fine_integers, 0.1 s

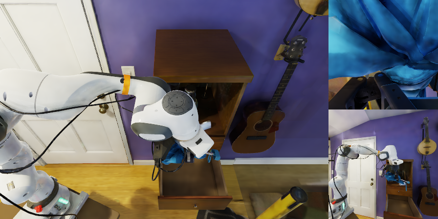R 578 310 -222, 12 27 -96, -31 92 22, 48. Camera 624 -75 401, -26 64 -72, 92 38 0
57798,31022,-22198,-4438,29215,3742,4838

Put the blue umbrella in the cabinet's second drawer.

59190,31817,-25519,-3921,29120,3612,803
